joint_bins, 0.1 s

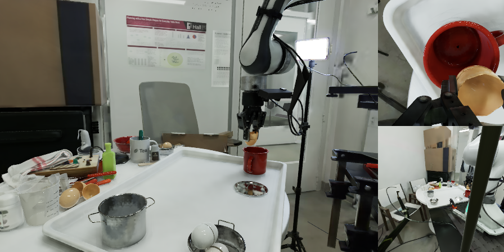R joints -32 30 -3 -129 2 160 -5, 439 -302 132, 0 1 -100, 51 86 1, 44. Camera 330 511 309, 39 -90 -17, -92 -40 0

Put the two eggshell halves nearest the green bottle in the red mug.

127 128 129 128 129 128 126 12
